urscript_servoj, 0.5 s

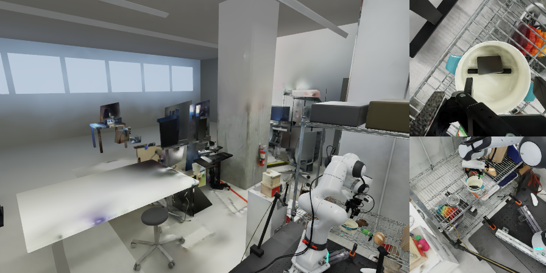R joints 1 37 -2 -101 14 129 36, 621 18 93, -15 18 -97, 73 69 1, 70. Camera -1171 -425 1085, 59 77 -24, 79 -61 0
servoj([0.0119, 0.6512, -0.0418, -1.7610, 0.2408, 2.2500, 0.6220])
rq_move(44)

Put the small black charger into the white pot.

servoj([0.0388, 0.4486, -0.0670, -1.9277, 0.2292, 2.1894, 0.6541])
rq_move(0)
